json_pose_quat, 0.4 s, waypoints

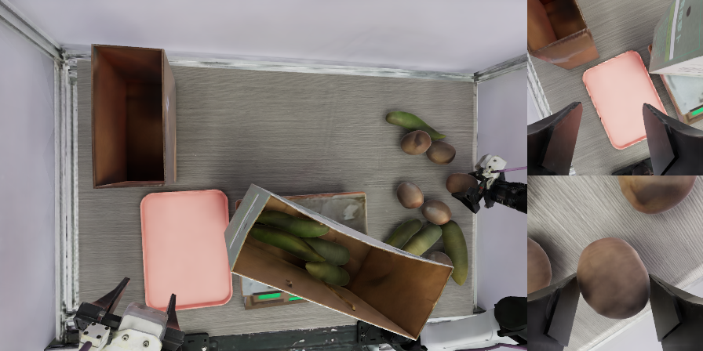R 417 -503 55, 34 37 -86, 76 -65 2, 69. L 283 290 381, 71 -29 -64, -38 -93 0, 65. Camera 455 204 852, -1 -17 -99, 0 -99 17
{"right": {"position": [0.417, -0.503, 0.055], "rotation": [0.102, -0.876, -0.406, -0.241], "gripper": 0.069}, "left": {"position": [0.283, 0.290, 0.381], "rotation": [0.083, 0.888, -0.173, 0.419], "gripper": 0.065}}

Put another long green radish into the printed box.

{"right": {"position": [0.413, -0.491, 0.042], "rotation": [0.119, -0.878, -0.402, -0.233], "gripper": 0.083}, "left": {"position": [0.284, 0.290, 0.381], "rotation": [0.084, 0.888, -0.173, 0.418]}}
